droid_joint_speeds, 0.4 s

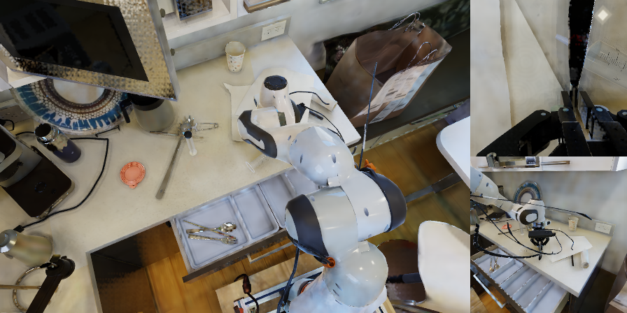R joints 4 16 -11 -117 3 132 -53, 581 -75 19, -2 -2 -100, -68 73 0, 15. Camera 108 236 1030, 40 -15 -90, -35 -94 0

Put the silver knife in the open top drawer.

[0.00, -0.01, 0.01, 0.00, -0.02, -0.01, 0.02, 1.00]
